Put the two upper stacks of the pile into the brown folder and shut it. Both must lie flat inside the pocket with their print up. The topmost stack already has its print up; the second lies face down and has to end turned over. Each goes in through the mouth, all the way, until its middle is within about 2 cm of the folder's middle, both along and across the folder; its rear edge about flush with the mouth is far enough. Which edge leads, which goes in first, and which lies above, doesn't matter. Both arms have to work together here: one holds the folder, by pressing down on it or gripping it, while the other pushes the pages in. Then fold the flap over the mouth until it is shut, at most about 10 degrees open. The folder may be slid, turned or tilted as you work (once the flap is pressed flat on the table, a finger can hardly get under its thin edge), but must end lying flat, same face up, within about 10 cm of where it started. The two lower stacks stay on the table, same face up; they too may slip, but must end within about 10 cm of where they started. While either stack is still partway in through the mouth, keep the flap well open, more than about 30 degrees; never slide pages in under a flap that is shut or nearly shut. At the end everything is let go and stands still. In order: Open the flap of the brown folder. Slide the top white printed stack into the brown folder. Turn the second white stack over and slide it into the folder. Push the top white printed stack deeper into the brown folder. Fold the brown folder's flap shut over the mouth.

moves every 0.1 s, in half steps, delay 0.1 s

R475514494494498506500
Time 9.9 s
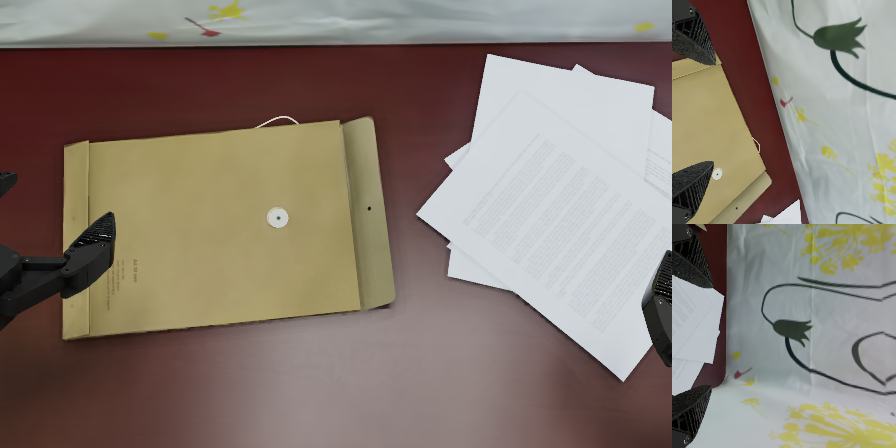C572 R587658300498526597600500502093e587633151 L446664314531561573592499462093e441650196

R453528490487496511500
R418544482479492520488e531498506
R396552480476488524488e535504515
R382560477472484524482
R382556479474488526487
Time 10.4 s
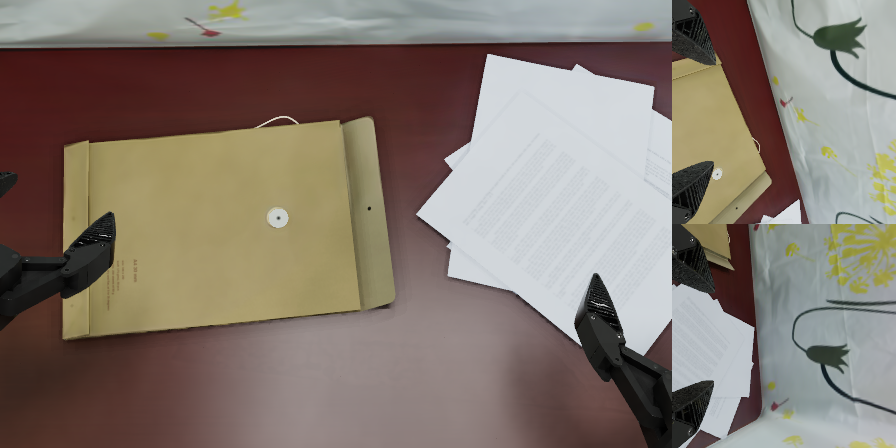C572 R573668297490539591599513506086e591634152 L446664314531561573592499462093e441650196

R382554481474488528484e495530535
R380562477472488528489e499532540
R386562479472488524485
R384562479472488524489
R404556497479490520489e486534549
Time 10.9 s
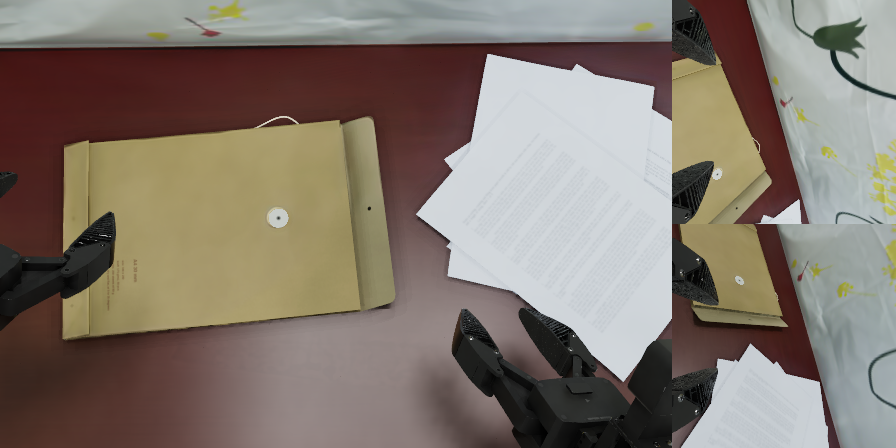C572 R543685290469557576592538509064e587641160 L446664314531561573592499462093e441650196

R423558510485494515493e504530554
R446560528492496507495
R457562537496496504500
R467550541
R475544536e518518551
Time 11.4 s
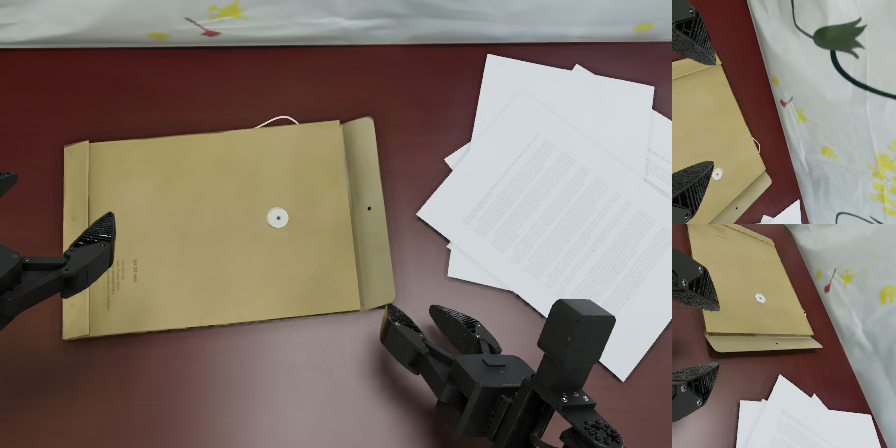C572 R524701294458561567586550509053e583649173 L446664314531561573592499462093e441650196

R483522519e525510534
R494510502
hold
hold
hold
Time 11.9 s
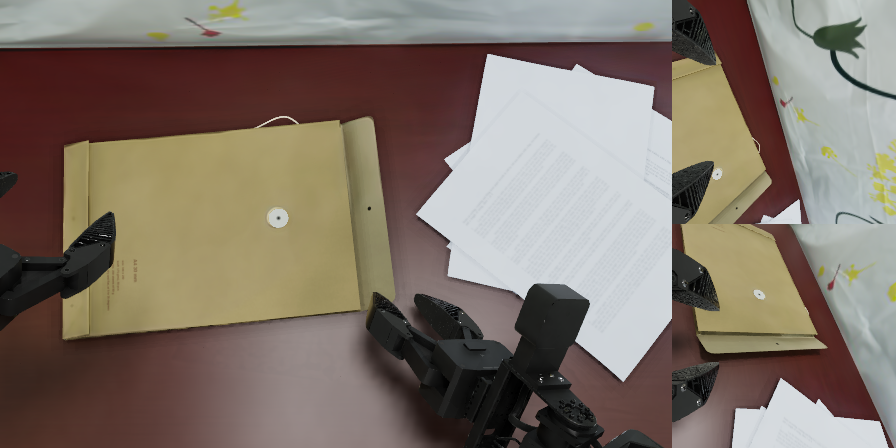C572 R521705297457561567586550509053e585651179 L446664314531561573592499462093e441650196

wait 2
R495512512
R488522523500502498500
R480524530
R476524530e514510545
R480524528e524508546
R484524523
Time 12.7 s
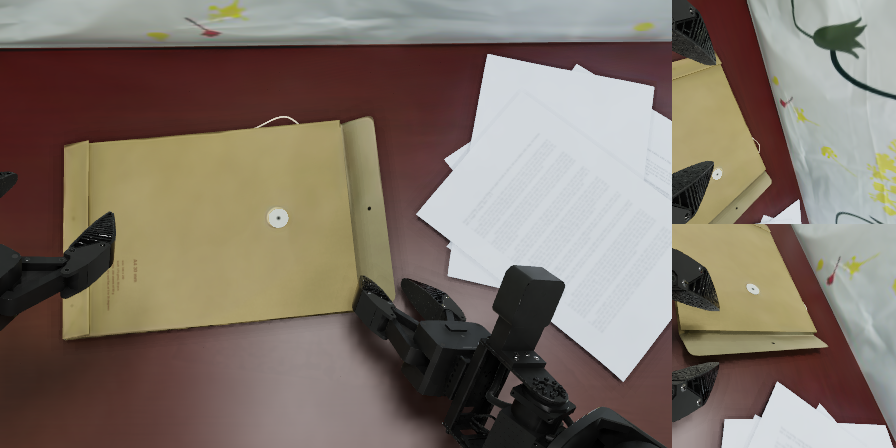C572 R518710303459561567586550507053e584653185 L446664314531561573592499462093e441650196

R489512513500498500460
R494500504500498500460
R498498500500500500460
R498498500500500500475
R498498500502500502488
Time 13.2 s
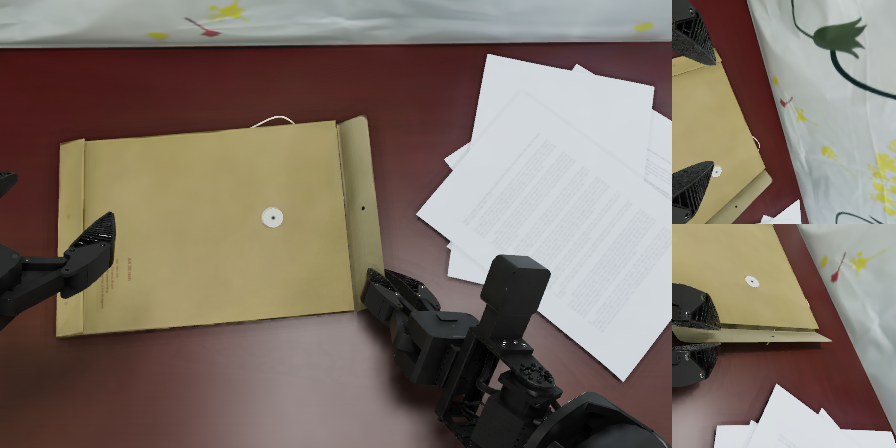C572 R516713306458562567587549508008e585654190 L446664314531561573592499462093e441650196

hold
R504506496
R504508496
R504506496
R487504483498508502498
R472502472498518506498
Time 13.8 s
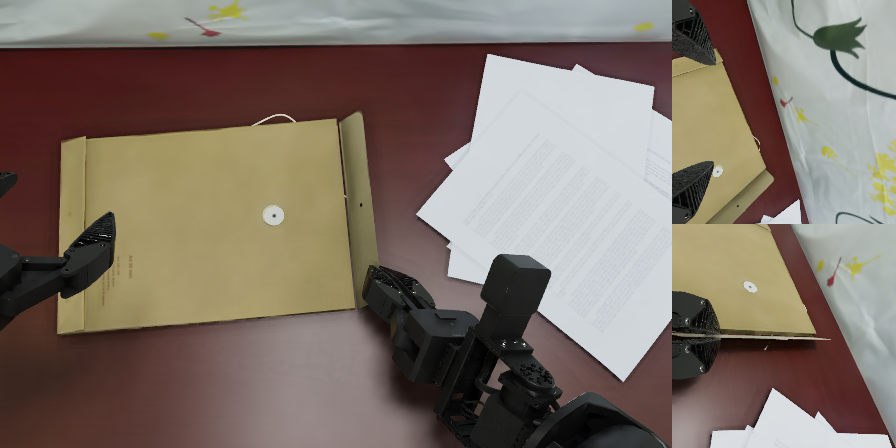C572 R516712306459560568586550508002e584654189 L446664314531561573592499462093e441650196

R457504461497520514498e483494467
R450508456496518520499e494494474
R459510463500514522499
R459510467500512526499
R466512471500512528499e491496485
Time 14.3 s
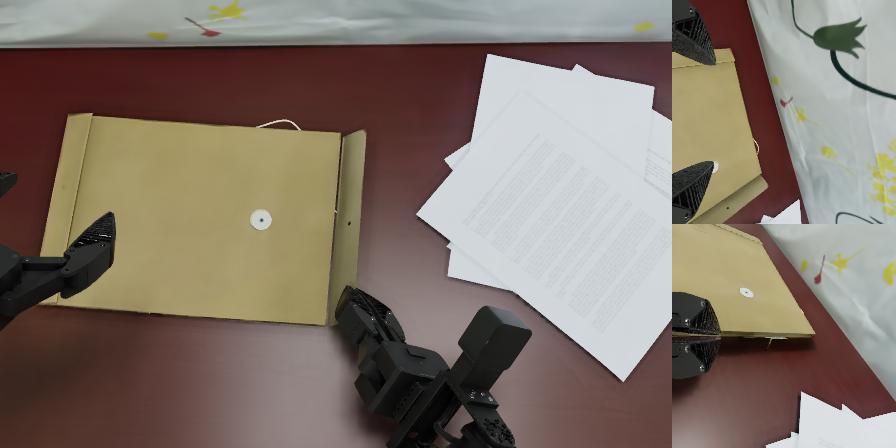C572 R508712300463555575578562493002e579652182 L446664314531561573592499462093e441650196

R468514474502512528499e500498494
R472514478504508524499
R472514478502506522499
R483512483499504514499
R491510489e506502506
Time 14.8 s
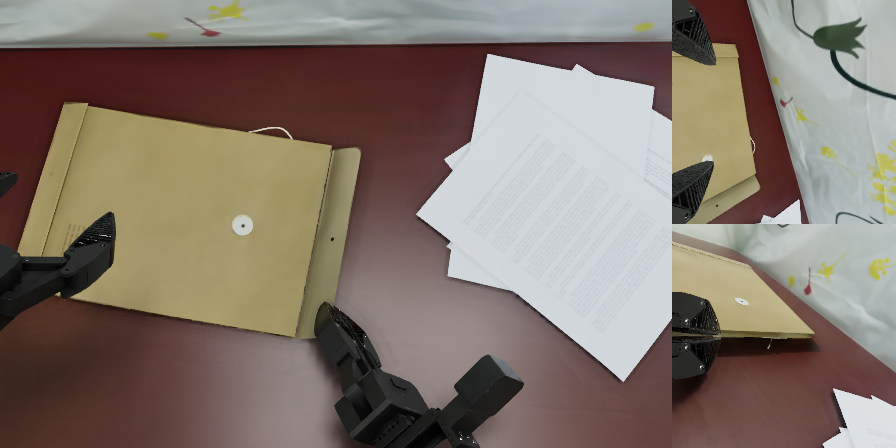C572 R502714296459544580562578489002e576652179 L446664314531561573592499462093e441650196

R497508492e513502507
R497506492
R497508492
R497508492
R498506494
R498506494
R497508492498498500515
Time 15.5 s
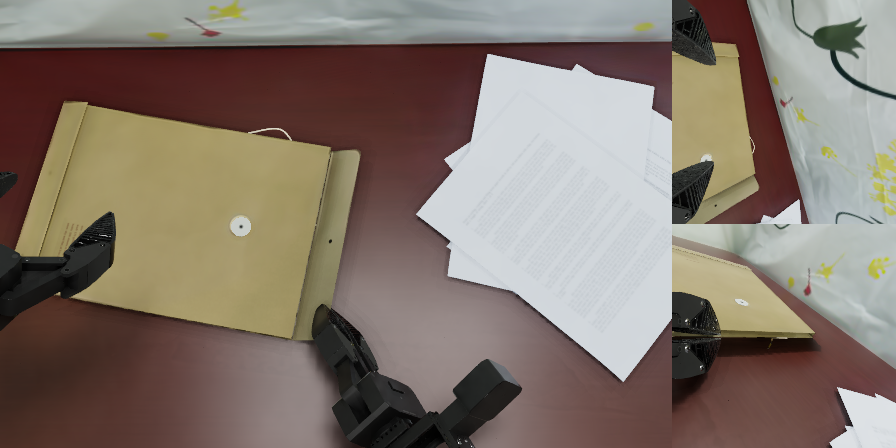C572 R502714296459543581560579489002e577652180 L446664314531561573592499462093e441650196

R497508492498498500515
R498504496500500500512
R500496504502502500505
hold
hold
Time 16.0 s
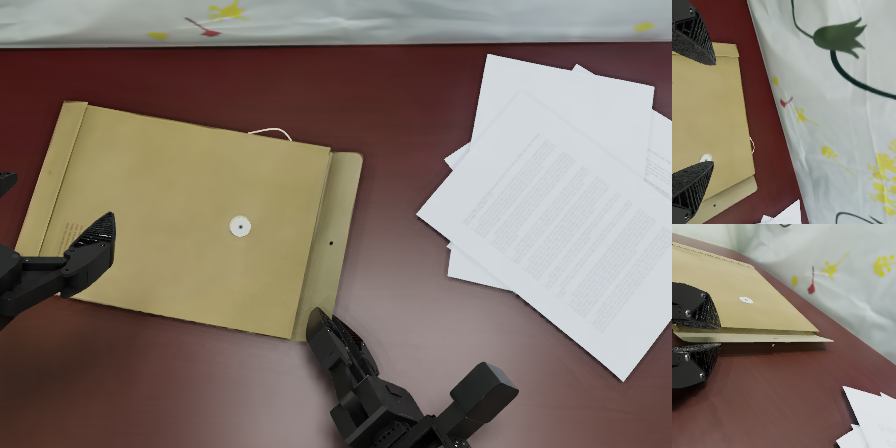C572 R501715294459544580561578488014e577652180 L446664314531561573592499462093e441650196

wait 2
R513488483
R523478464
R530466453 L522508504498502500495
R534458453500504504500e555478464 L547516508498506502495
R563454457495518510500e554470452 L583526514496512502485
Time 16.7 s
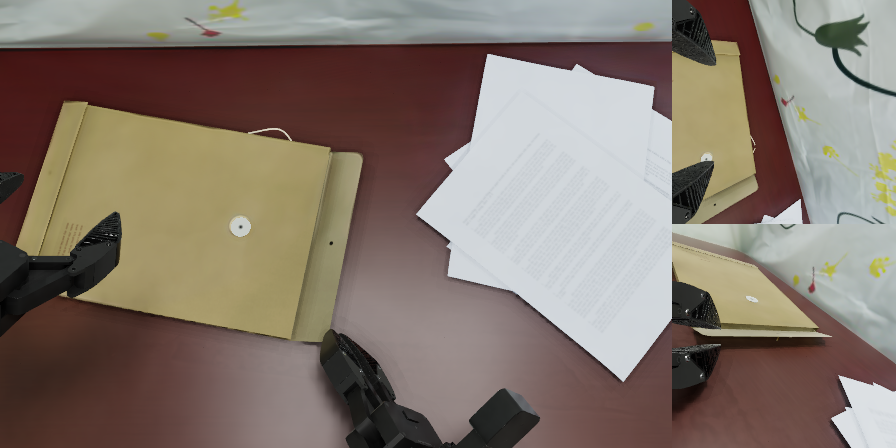C572 R505713288459545579562578488015e582649174 L447665314530562573593499462092e441651196

R583448459491528517500 L606534516496514504487
R605454464489534519500 L620538517494518504480
R622464470487538517500 L628540516494518502485e502510548
R631476480487538517507 L626538520494518502480
R631482486489536517507 L626540516492518503486
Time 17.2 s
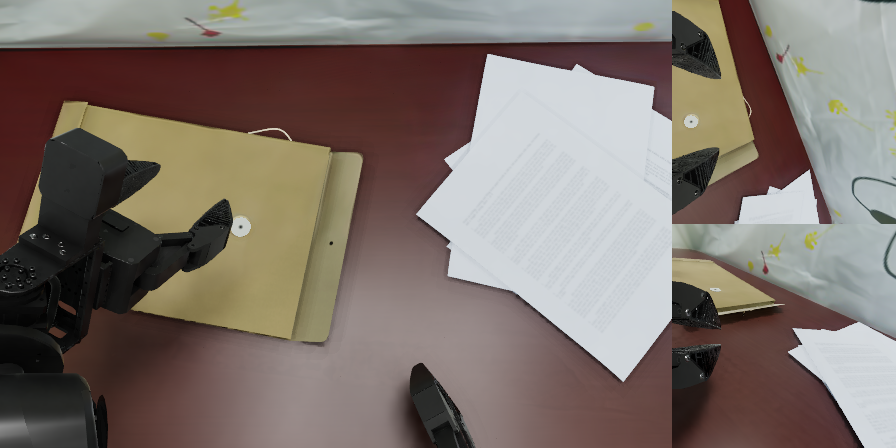C572 R528704277474549583546582466015e593639159 L472673318535565567588501452070e442653203

R635486487489536515510 L624540518494518504480
R636486489489538517507e515454461 L626540518494518504485
R636486489489538517508e511456463 L626540518494516504479
R638484489489538515506 L626538518494516502485
R626488492491534513507 L626540518494518502480
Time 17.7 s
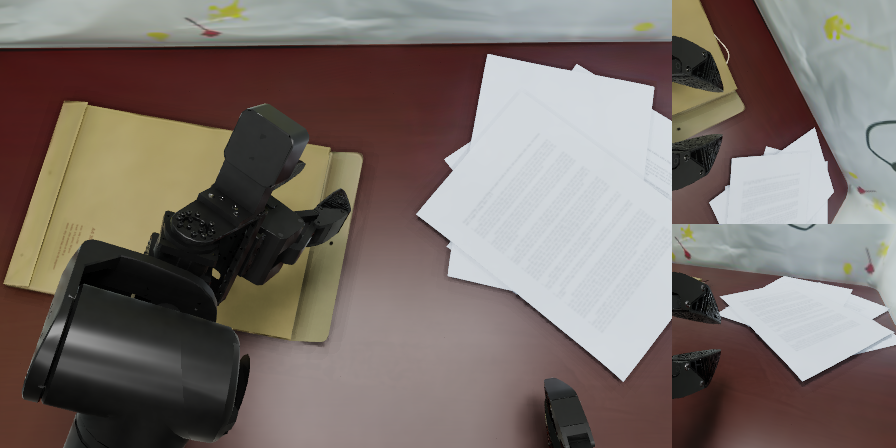C572 R564703272494559581515580442027e599628149 L505685323542571557579501439040e451655220

R614494497493530511505 L622538521494516504486
R581516510496522506500 L624538518494516504480
R554534522498514504500 L624536518494516504485
R526542526500506502500 L610538518496514502486
R514536529 L599538514496512502492e540484551
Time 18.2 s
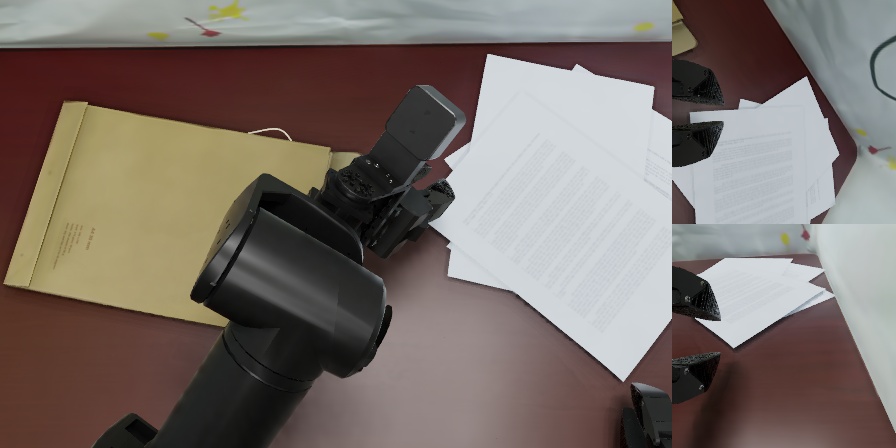C572 R584709272504565576497576435032e601626149 L535696328547575547570501429013e465654234

R506518520e483522511 L575544510496508502490e522484546
R501502512e486508501 L557538514500506502494
R507492508 L545548509
R507492508 L542552505
R507492508 L530550504
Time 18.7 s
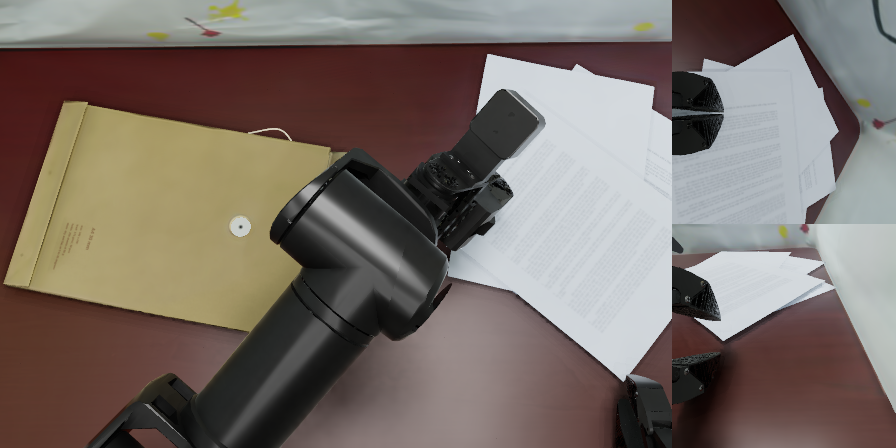C572 R585714274504565576497576435032e599629151 L552707331549576543567500425000e471651242

R507492508 L526544504
R504492506 L516526503e500492522
R502494504 L504508502e499494514
L496500504
hold
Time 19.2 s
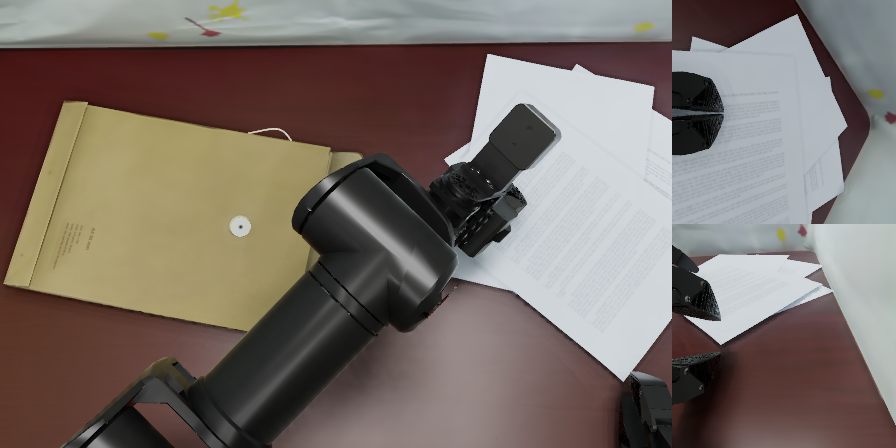C572 R585713274504564577497577436032e599629151 L557714331549576543566500425000e472649246

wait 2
R500504502 L498504500
R498512504502502500500 L500510500498502502500
R498516502 L500514500e489494519
R496520498 L500514502e483494519
R498520502 L494516504
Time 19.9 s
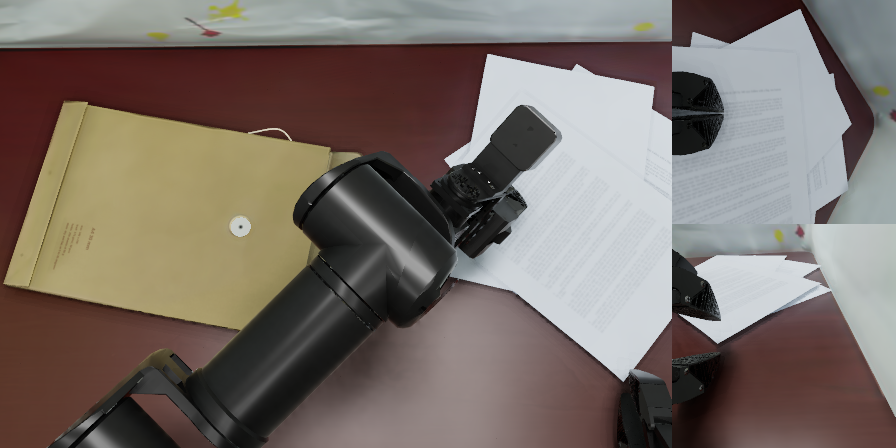C572 R586714275506563578496578437032e598631152 L557716331549577542566499425000e471649248

R496520500 L496518500
R494514496 L498512498
R493514490 L496510496e493496509
R493512490 L496510494e493498509
R493510490 L494510496
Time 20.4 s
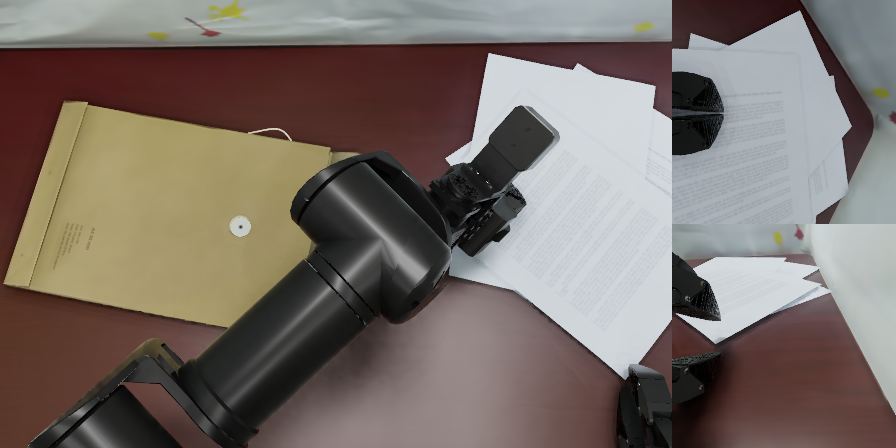C572 R586715277506561579497579439032e598632153 L558717332549576542566500425000e470648250

R493510490 L494510494
R493510490 L494508494
R495510490 L494508494
R495510490 L494508494
R500500500500500500500 L500500500500500500500
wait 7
R498500504498500502500
R499500510496498502500
R500500520
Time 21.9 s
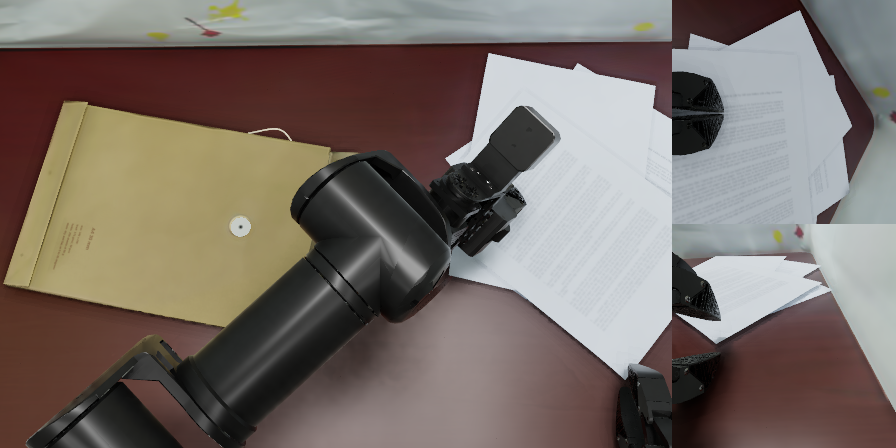C572 R586715277505562578496578438032e598632153 L558717332549576542566500425000e469648250

R502500528
R502496530504500496500
R500492528508498493500
R496486526517494485500
R496482528526492478500
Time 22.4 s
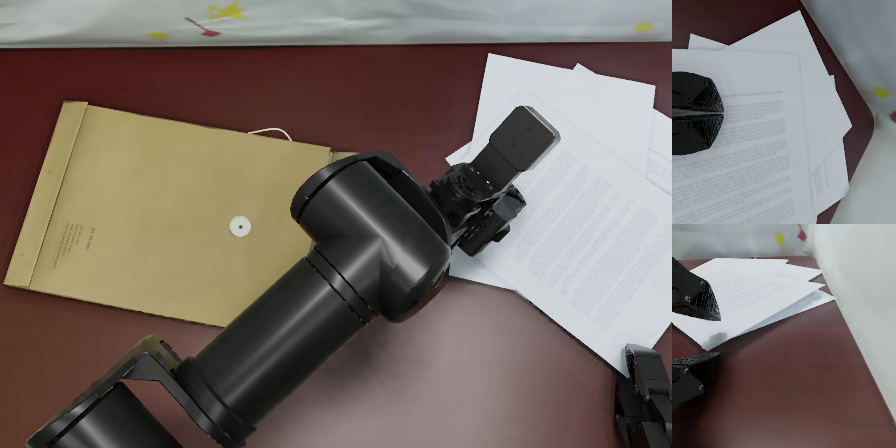C572 R586714283506560580500580440032e597635157 L558717332549576542566500425000e469648250

R490486521532490471487
R491484519538490467487
R495492510534490469478
R501498508528490474484
R504502506515494485483
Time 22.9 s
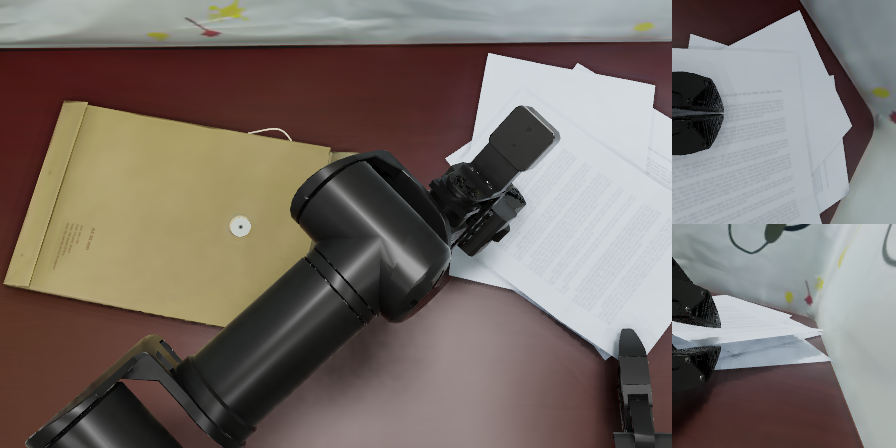C572 R585710288511531595527591468014e592639159 L558717332549576543566500425000e469648250

R500502504504500496490
R500496504
hold
hold
hold
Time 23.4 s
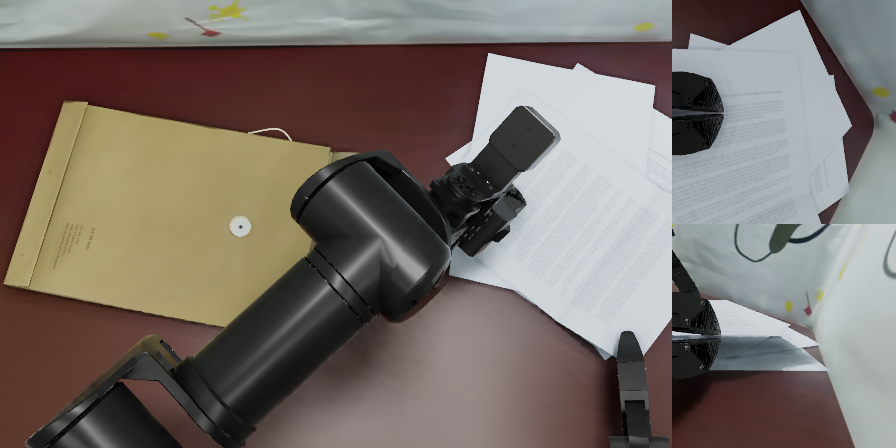C572 R585710288511526596531591472002e591640161 L558717332549576542566500425000e469648250

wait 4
L490476501
L480452502
R496476500500498500499 L453426512504496498500
R492452499 L429416514504494496500
R488414497502494500499 L397444514504490498500e415504489
R486392495502494500499e541456465 L381468511506488498500e406504475
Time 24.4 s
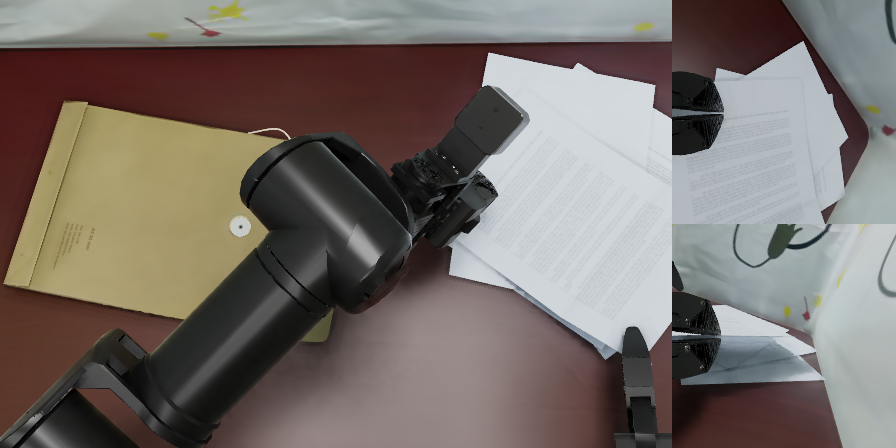C572 R585703288510527596532590471002e594638158 L545705331547577542567499426000e460649248

R476380496502490500499 L366488508504486500500
R465378493500488500499 L372490504502486498500
R443386488500480500499 L374488506504486496500
R423398486500472500499 L372486506504486498500
R412424483500468498499 L370488504504486498500
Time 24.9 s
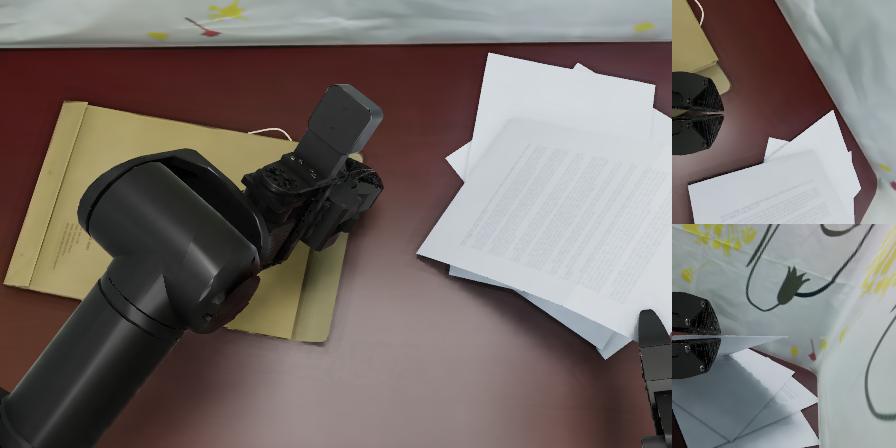C572 R576675287499527596536590475002e605626152 L512704332542576549576500435000e438649239

R408440481500466498499e536468499 L372486506504486498500
R414470481500468500499e524482502 L368490506504486500500
R431488485500474500499 L372488508504486498500
R441504489500478498499 L370488504504486498500
R447508492500482498499 L368488504504486500500e458478447
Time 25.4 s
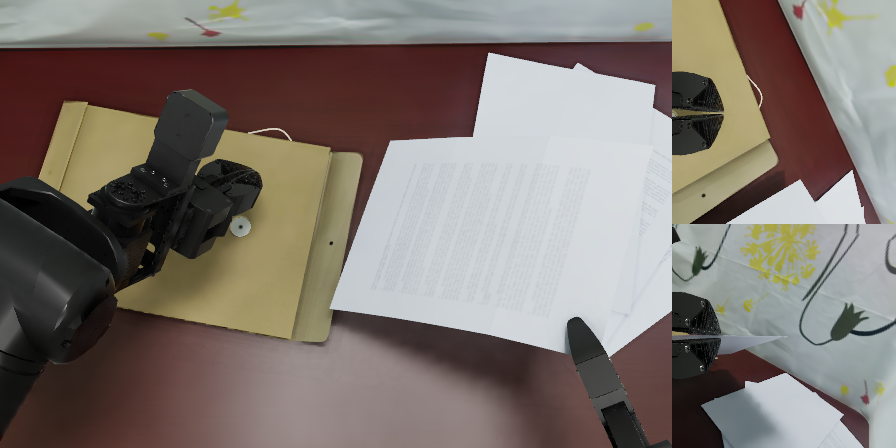C572 R556666283475528593543589484002e613621152 L479703332537575554583500444000e421643226

R469506494500490500499 L368488504504486500500e466480450
R488502497 L372488506504486498500
R494498498 L368490506504486500500
R494498498 L366490504504486500500
R496498498 L370492504504486500500
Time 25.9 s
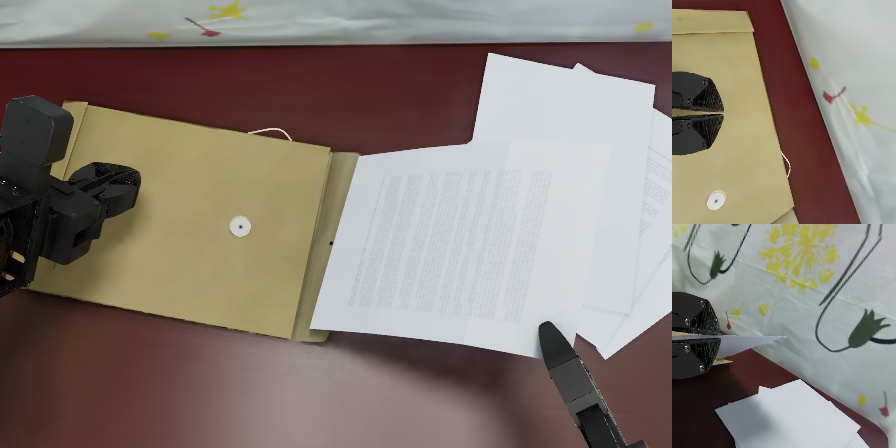C572 R551668282470529591544589487002e614622154 L446702331531574559589500454000e411637215

R496498498 L370494504504486500500
R496498498 L396512504502488500500
L418530504502490500500e506504496
L462548505e516518501
L490556507
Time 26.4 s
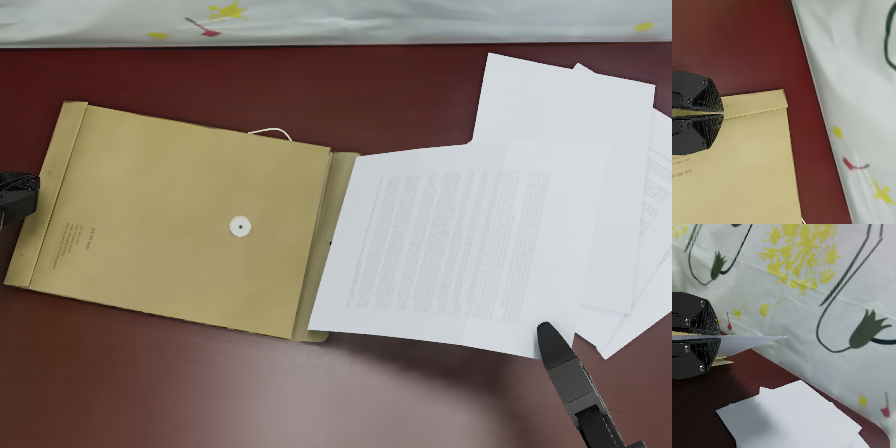C572 R551667282469528591544589487002e614622154 L419707331524574562593501463000e408633211

L508542505
L508524505
L509512509
L509510507
L508508503
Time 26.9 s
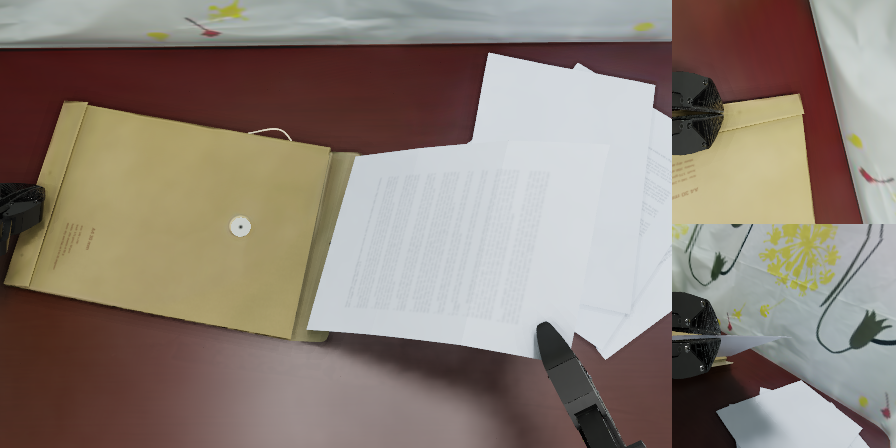C572 R551667282469528591544589487002e614622154 L418716332524574563593500464000e410636213

L508508499
L508506497
L508506497
L508506497
L508506497
L508506497
L508506497
R498520504502500500499 L508506495
R495540508504500500499 L508506495
R505560508504500496499 L508506495
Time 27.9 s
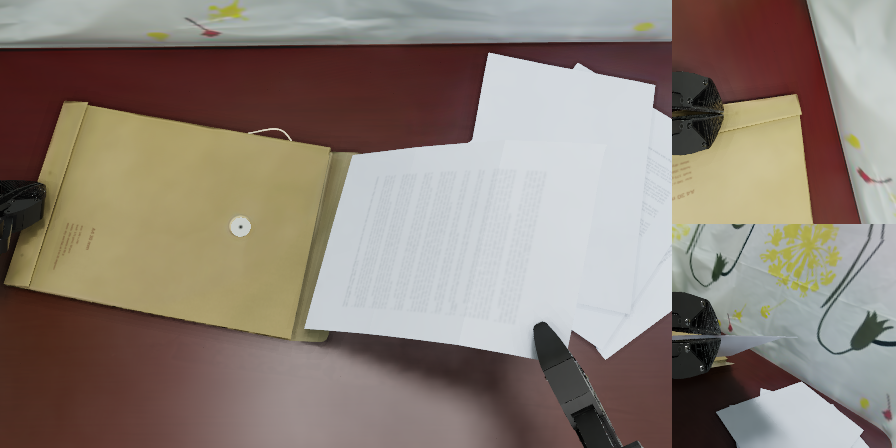C572 R550669283469527591544589488002e613623154 L418716333525573564593501463000e411636213

R512566505 L508506495
R522572500500502494499 L508506495
R526574498497502492499 L508506495
R528574496497502492499 L508506495
R528574496497502492499 L508506495
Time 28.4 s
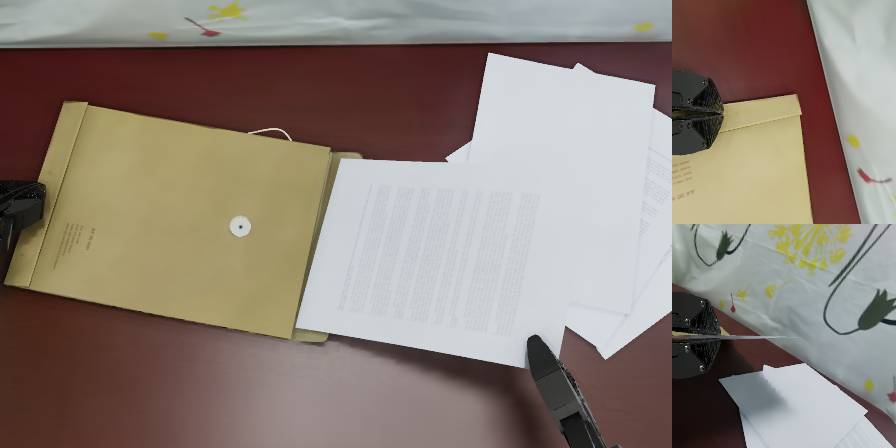C572 R554686282470528591548587489002e609628156 L418716333525573564593501463000e411636213

R524570498498502494499 L508506495
R518566499498502494499 L508506495
R494542504 L508506495
R471520508 L508506495
R459506513498500502499 L508506495
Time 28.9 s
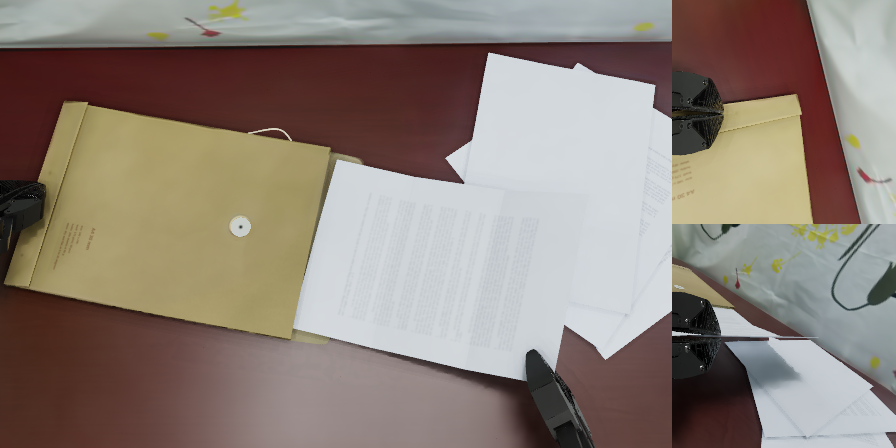C572 R555700282471531591552585488002e605633158 L418716333525573564593501463000e411636213

R459506515496500502499 L508506495
R459506517498498502499e466520507 L508506495
R459508519500498504499e467522509 L508506495
R483506513 L508506495
R496502506 L508506495
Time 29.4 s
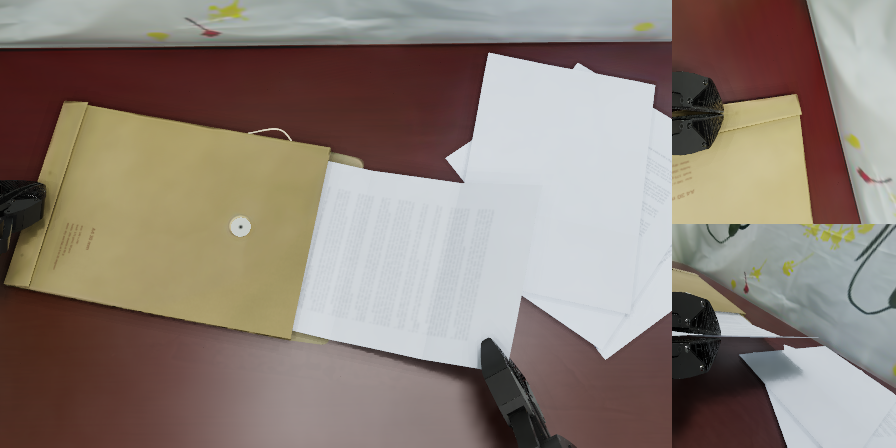C572 R545702284469531590550586487002e599637160 L418716333525573564593501463000e411636213

R502502502 L508506495
R502502502 L508506495
R502502502 L508506495
L508506495
L508506495
L508506495
L508506495
R483506509500496502499 L508506495
R463512519500494506499 L508506495
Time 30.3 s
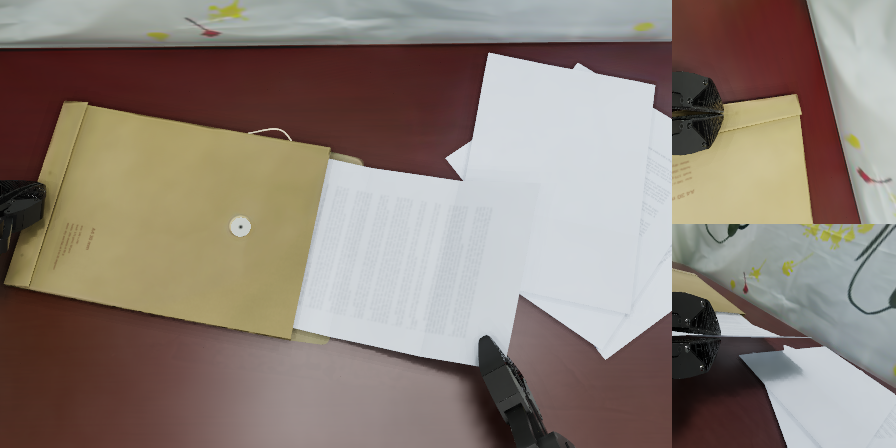C572 R544703286469531590550586487002e597639161 L418716333525573564593501463000e411636213

R438516529501494508499 L508506495
R424522534501492510499 L508506495
R414520531501492512499 L508506495
R416518527501496510499 L508506495
R409516519503498510499 L508506495
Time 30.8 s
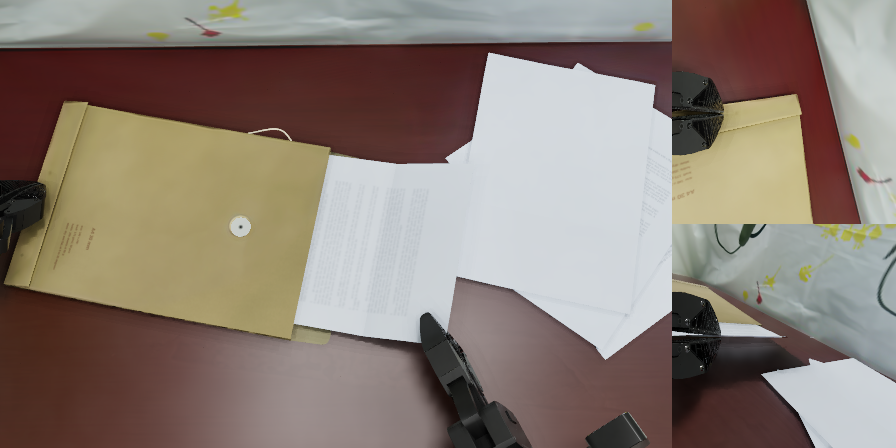C572 R528707293462527588543590491002e589646169 L418716333525573564593501463000e411636213

R411516519503498510499 L508506495
R431514513501498508499e471520540 L508506495
R449508512e489516539 L508506495
R470506504 L508506495
R488502501 L508506495
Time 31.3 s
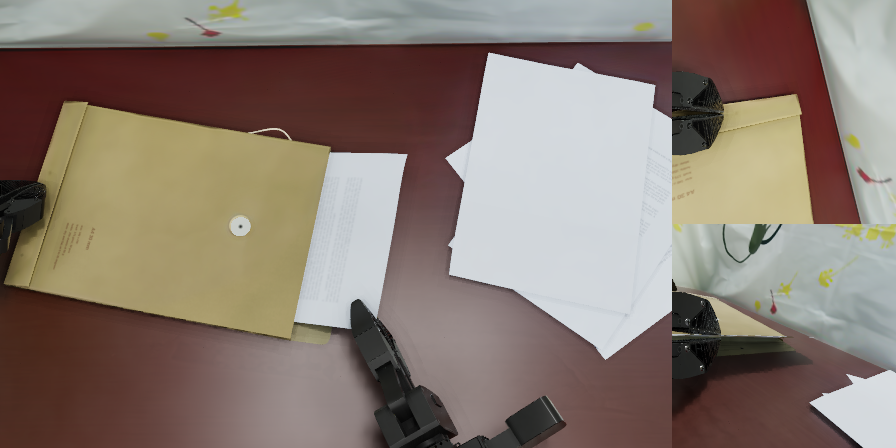C572 R510710296460524588538592493002e579651178 L418716333525573564593501463000e411636213

L508506495
L508506495
L508506495
L508506495
L508506495
L508506495
R500500500500500502514 L514482497
R500500500500500502513 L522458498
R500502498484502505515 L553436510502504500500
R502504498469502508509e536498503 L578422522504508502500
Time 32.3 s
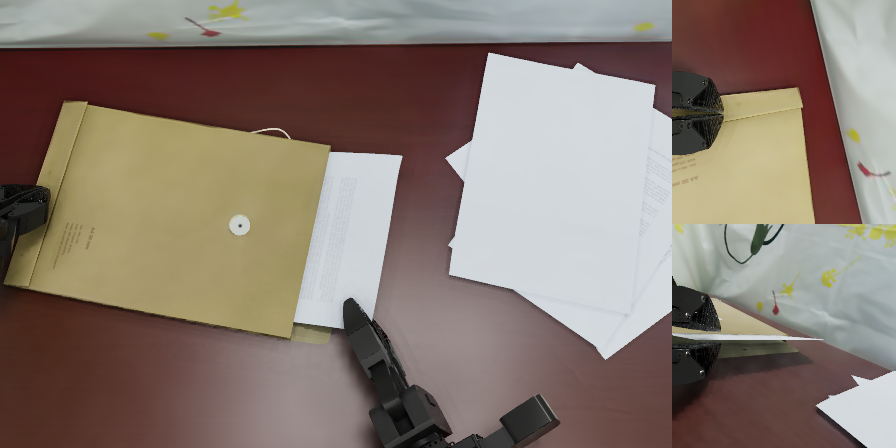C572 R510711296459526588537592490012e579651178 L422712331525575562593499464000e410636212

R506494498463504511510e545498507 L612444521504512500500
R500492498461502511507 L630468522504514500500
R503488488463498511509 L644484517502516498500
R519488480464496507506 L644484519504516498500
R546488478478500502505 L640482519504516498500e551536538
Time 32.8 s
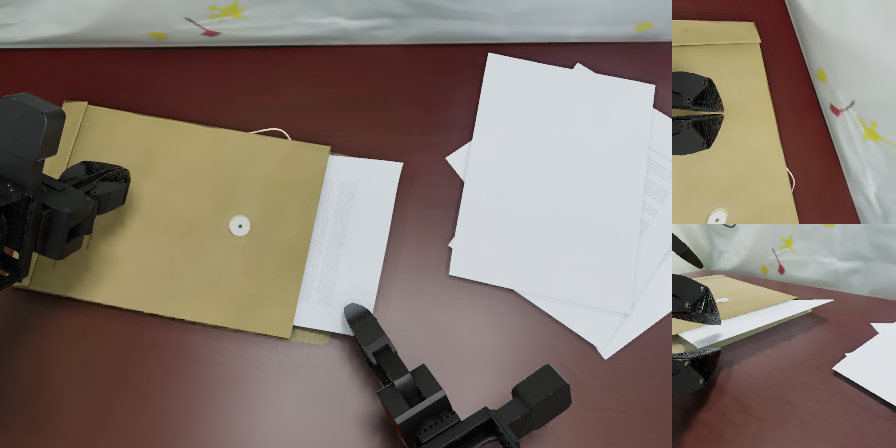C572 R511712293457553573530585456025e587650178 L449705334529576559589501455000e414640218

R561484479492502499500 L642484517502516498500e558536544
R582494502498516498500e530484476 L646480519502516496500
R595494531502532500500 L642480519504516498500
R597496541502540502506 L642480517504514498500
R593496539504542504506 L642482515502514498500
